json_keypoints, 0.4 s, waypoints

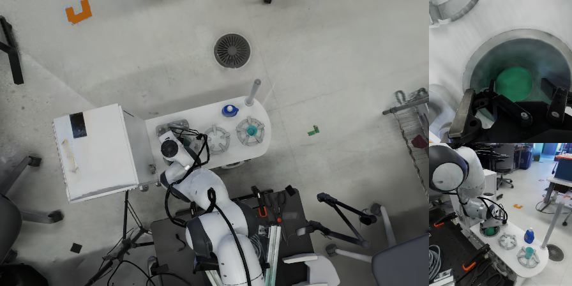R 590 188 -31, -1 1 -100, -90 43 2, 86. Camera 497 21 1503, 7 -1 -100, -19 -98 -1
{"arm": {"points": [591.1, 187.0, 88.9, 637.5, 165.5, -32.0, 541.8, 211.2, -30.3]}}

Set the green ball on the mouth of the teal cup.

{"arm": {"points": [594.2, 188.3, 87.9, 617.4, 177.3, -32.2, 569.9, 200.0, -32.0]}}
